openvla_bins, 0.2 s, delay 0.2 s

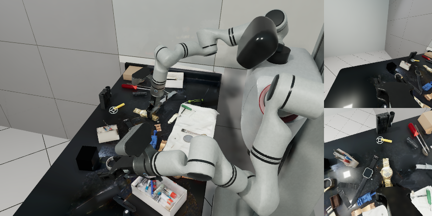R -45 34 1173, -17 71 68, 56 -50 66, 25. L -152 172 743, -72 19 67, 50 -53 69, 63. Camera 804, -1 -79 -61

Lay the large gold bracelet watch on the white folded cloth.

146 137 115 126 126 124 0 128 128 128 128 128 128 255
